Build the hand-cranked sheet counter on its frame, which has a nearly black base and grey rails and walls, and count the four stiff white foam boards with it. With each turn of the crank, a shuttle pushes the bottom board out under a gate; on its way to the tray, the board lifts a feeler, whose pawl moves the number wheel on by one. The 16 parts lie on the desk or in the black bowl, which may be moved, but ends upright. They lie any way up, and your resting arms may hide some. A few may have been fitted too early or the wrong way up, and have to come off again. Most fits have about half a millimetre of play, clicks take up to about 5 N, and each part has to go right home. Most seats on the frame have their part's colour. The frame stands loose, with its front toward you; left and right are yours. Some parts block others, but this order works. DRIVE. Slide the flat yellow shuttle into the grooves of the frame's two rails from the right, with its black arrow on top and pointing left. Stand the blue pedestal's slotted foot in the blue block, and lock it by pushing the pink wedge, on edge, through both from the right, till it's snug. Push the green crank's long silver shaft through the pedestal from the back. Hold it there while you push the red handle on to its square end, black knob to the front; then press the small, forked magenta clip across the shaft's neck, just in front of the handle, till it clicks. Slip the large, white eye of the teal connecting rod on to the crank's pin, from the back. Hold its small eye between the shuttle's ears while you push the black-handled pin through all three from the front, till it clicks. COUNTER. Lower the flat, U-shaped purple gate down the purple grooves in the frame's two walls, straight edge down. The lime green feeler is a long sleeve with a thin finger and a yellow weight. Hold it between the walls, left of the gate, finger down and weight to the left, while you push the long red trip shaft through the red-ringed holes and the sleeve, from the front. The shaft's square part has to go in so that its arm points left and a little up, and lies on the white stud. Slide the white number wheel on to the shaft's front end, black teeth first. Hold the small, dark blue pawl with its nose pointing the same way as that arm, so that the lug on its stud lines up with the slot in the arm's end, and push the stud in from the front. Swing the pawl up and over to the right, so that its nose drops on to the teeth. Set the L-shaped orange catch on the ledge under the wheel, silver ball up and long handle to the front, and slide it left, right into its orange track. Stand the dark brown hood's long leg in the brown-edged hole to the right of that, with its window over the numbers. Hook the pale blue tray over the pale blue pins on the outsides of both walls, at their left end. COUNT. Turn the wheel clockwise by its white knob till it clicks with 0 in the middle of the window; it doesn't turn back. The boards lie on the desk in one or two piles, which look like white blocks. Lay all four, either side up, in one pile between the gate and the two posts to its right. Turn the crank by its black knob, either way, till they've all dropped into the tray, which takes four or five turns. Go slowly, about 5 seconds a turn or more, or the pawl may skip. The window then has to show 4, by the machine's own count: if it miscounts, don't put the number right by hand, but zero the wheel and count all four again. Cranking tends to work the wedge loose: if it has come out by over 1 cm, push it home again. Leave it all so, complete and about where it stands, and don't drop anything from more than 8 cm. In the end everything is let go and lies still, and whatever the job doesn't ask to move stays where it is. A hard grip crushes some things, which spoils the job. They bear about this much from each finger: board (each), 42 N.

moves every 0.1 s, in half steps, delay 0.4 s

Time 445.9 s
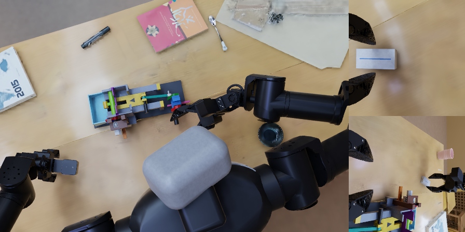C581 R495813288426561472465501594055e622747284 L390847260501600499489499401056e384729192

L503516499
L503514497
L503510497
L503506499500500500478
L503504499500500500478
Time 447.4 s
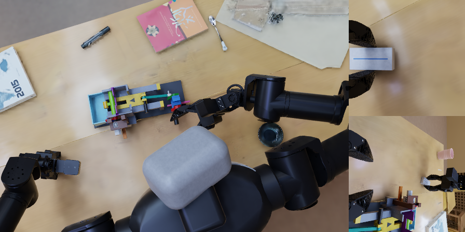C581 R495813288426561472465501594055e622747284 L390852260501600500489500401041e385734193

L502504494
L502504494
L502504494
L502504494
L502504494
L502504494
L501504496
L511496510501502496500e501504503
L536470548503510491500e501512511
L567430601510520482500e500522525
L579388646519530481500e499524540
L580356656522540484500e500524551
L575340646525544489500e499518559
L558344626527542496500e499510559
L542368593523536501500e498504550
L525412557516524503500e499500534
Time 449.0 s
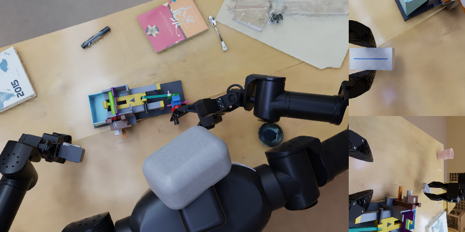C581 R495813288426561472465501594055e622747284 L404837278513599503472506404041e385737198

L509458529508510503500e499498515
L503486510
L501494504
L501494504
L501494504
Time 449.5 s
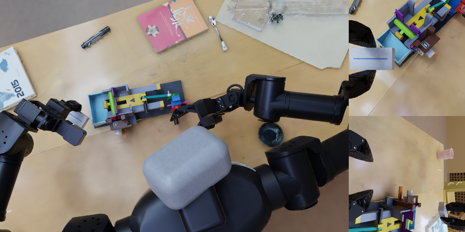C581 R495813288426561472465501594055e622747284 L416809300518598513446520419041e385740209

L501494504
L501494503
L499496502
hold
hold
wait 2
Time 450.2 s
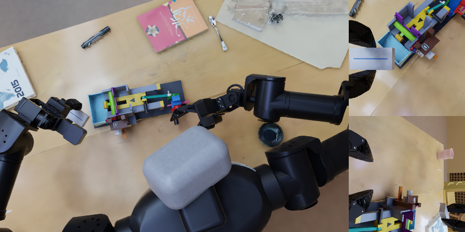C581 R495813288426561472465501594055e622747284 L416807301517598513445521419041e385740210

L511504504501504498500e502506507
L543518517499518497500e509522537
L584534531496538499500e521540579
L617540542495554502500e535544614
L627536548496564511500e548532637
L618528549497570520500e558512645
L597518544499568527500e561492635
L564510537501556528500e555482605
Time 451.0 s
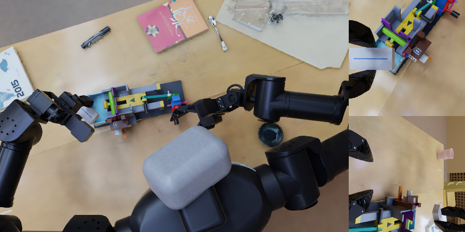C581 R495813288426561472465501594055e622747284 L427811305520598508430520431041e388744221

L535504522502536520500e537484565
L511502510501514509500e514492526
hold
hold
hold
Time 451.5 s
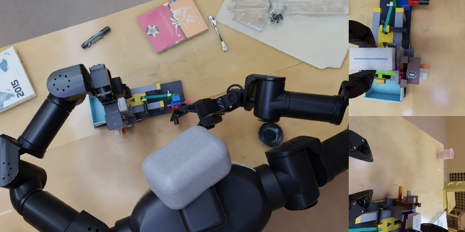C581 R495813288426561472465501594055e622747284 L451816315503600500403503478041e400746250

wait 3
L500502500
L500504500
L500506500
L501508498
L501508498e496484505
L503510497e496482505
L494506500
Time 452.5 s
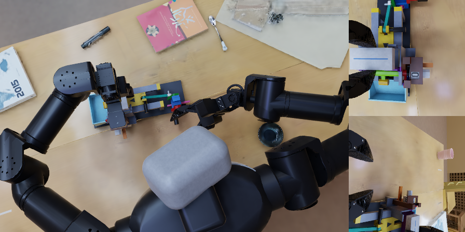C581 R495813288426561472465501594055e622747284 L451817316500600501402500481041e402745253

L496506499
L496506499
L498506499
L498508499
L499508497
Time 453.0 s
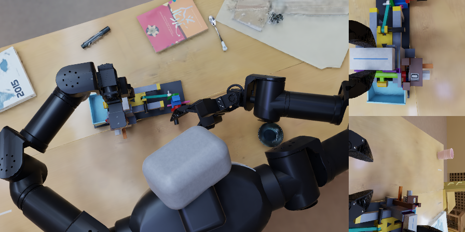C581 R495813288426561472465501594055e622747284 L452819316500600501402500482041e402743254

L501508496
L501510498
L501510498e499492504
L501508496e499492504
L498504499
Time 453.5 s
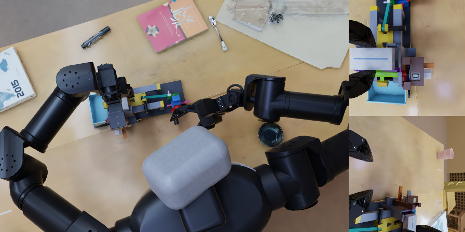C581 R495813288426561472465501594055e622747284 L451819317500600501402500481041e402743254

L498506499
L498508499
L500508500
L501506498
L501506498
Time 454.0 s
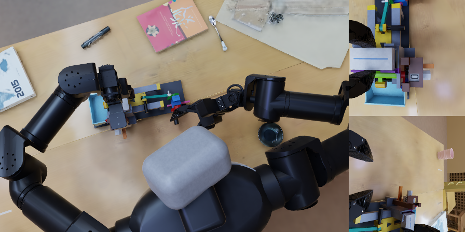C581 R495813288426561472465501594055e622747284 L451821316500600501402500482041e402743254

L501504496
L501504496
L501504496
L501504496
L501504496
L501502498
L501502498
hold
L501508498
L500512500
L500514500
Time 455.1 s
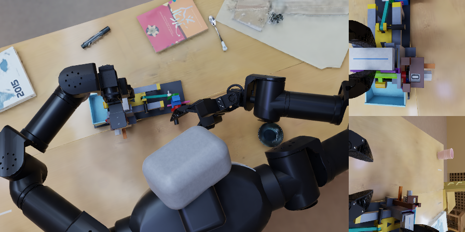C581 R495813288426561472465501594055e622747284 L451822317500600501402500481041e402743254

L498510499498500499490
L499506497
L498504499500500500504
L501500504
L499498504
L499496504
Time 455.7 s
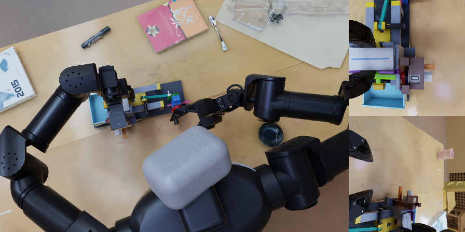C581 R495813288426561472465501594055e622747284 L451825316501600500402501481041e402744254

L499496504
L499496504
L499496504
L499498504
L499498504
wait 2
L500500500500500500514
L500500500500500500513
L500486500500500500510
L500470500
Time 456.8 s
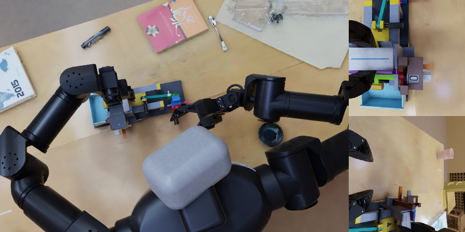C581 R495813288426561472465501594055e622747284 L451825316501600500402501481041e402744254

L500462500
L497462501
L497464501
L497464501
L500478500
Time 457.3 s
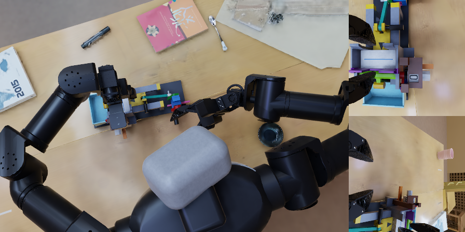C581 R495813288426561472465501594055e622747284 L451822316501600500402501481052e402743254

L500492500
hold
hold
L497504522503490497500e504508501
L492508567510472491500e513524505
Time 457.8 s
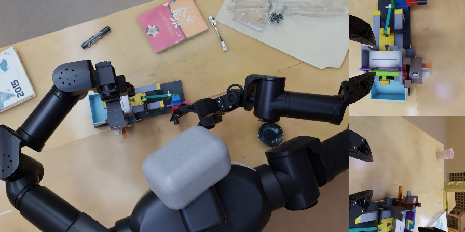C581 R495813288426561472465501594055e622747284 L451814316501600500402501481052e401740254

L493510576510468489500e517528506
L500508538504484493500e509516503
L504504508
L503502499
L503502499
L503502499
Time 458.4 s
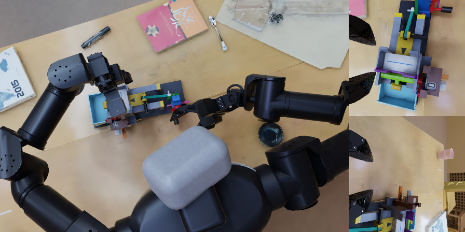C581 R495813288426561472465501594055e622747284 L449815327505600506406507466052e402743255

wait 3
L502508501500500500460
L502514501500500500460
L501516498500500500462
L501518498500500500480
L501512498500500500492
L501504498
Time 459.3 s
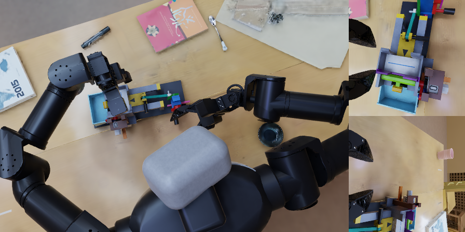C581 R495813288426561472465501594055e622747284 L450816328506600507406508466035e403744255

L499504497
L499508497
L499510497
L499510497
L499510497
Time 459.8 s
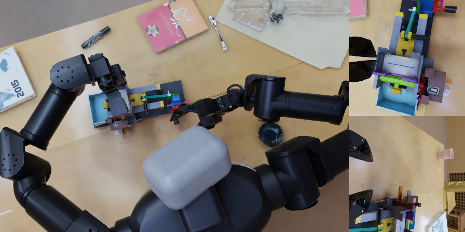C581 R495813288426561472465501594055e622747284 L450819328506600507406508466003e403745255

L501510496
L499510496
L501510498
L499510496497500501500
L498512493
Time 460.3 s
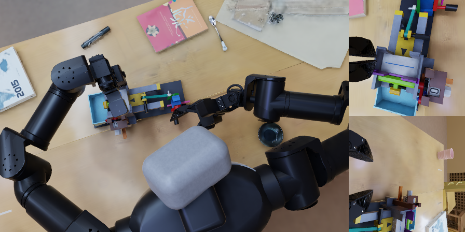C581 R495813288426561472465501594055e622747284 L450821328506600507406508466003e404745255

L499516491
L498518489496500501500
L498518489
L498516489
L498516489
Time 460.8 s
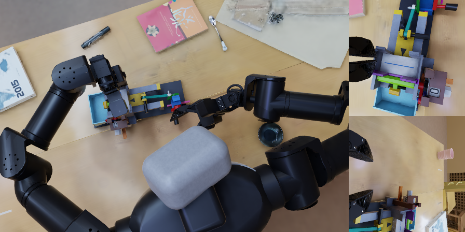C581 R495813288426561472465501594055e622747284 L450821328506600507406508466003e404746255

L498518489
L498518489
L498516489
L498516489
L498518489
L498518489
L498516489
L498516489
L498518489
L498518489
R494498494497502503500e499504497 L498516489
R476490479488506511500e498516489 L498516489
R452480460476516521500e495532477 L498518489
R437470455464526530500e494544462 L498518489
R433464460454536535500e493554447 L498516489
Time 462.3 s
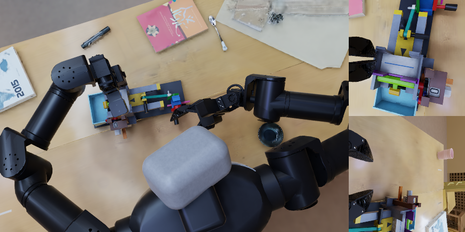C581 R495813288425560472465501594055e622748284 L450821328506600507406508466003e404746255

R438464483446550534500e492558430 L498516489
R455476508438560532500e491556415 L498518489
R481500536436570527500e493548403 L498518489
R515536556433578515500e493538392 L498516489
R546574558430578506500e494524388 L498516489
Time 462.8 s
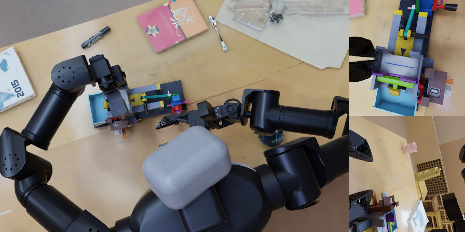C581 R480804281407531479486522596055e621757275 L450821328506600507406508466003e404746255

R574602549433576498500e493512392 L498518489
R593618530439570492500e495502399 L498518489
R597616506449558489500e494494413 L498516489
R583596492462542489500e497490435 L498516489
R553558488477524492500e498492461 L498518489
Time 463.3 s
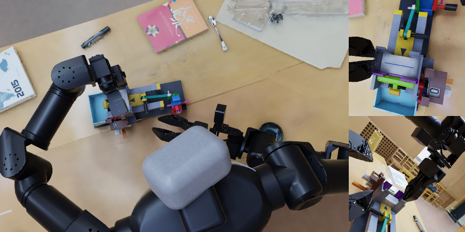C581 R482810294408517534535573559055e619767250 L450821328506600507406508466003e404746255

R523522495491510497500e499496485 L498518489
R506504500 L498516489
L498516489
L498518489
L498518489
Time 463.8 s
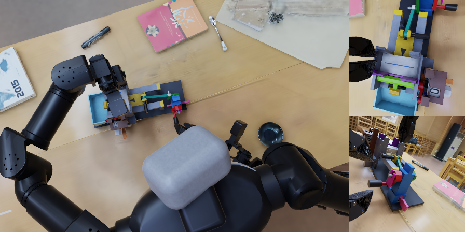C581 R500832296428540558556582513055e618766233 L450821328506600507406508466003e404746255

L498516489
L498516489
L498518489
L498518489
L498516489
L498516489
L498518489
L498518489
L498516489
R501508503e497504501 L498516489
R503522510499502497500e493508502 L498518489
R502524511499502496500e492510504 L498518489
R500512506e497506503 L498516489
R497504501 L498516489
L498518489
L498518489
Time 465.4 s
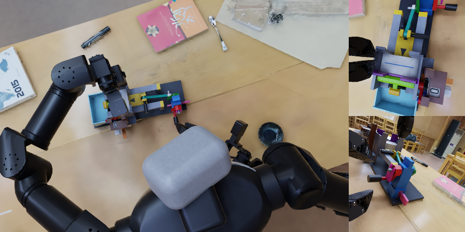C581 R502835297430541559557581511055e617767233 L450821328506600507406508466003e404746255

L498516489
L498516489
L498518489
L498518489
L498516489
L498516489
L498518489
L498518489
L498516489
L498516489
R497502503500498500472 L498518489
R494504506500496500472 L498518489
R492504510500498500478 L498516489
R497504509502498501491 L498516489
R496504507 L498518489
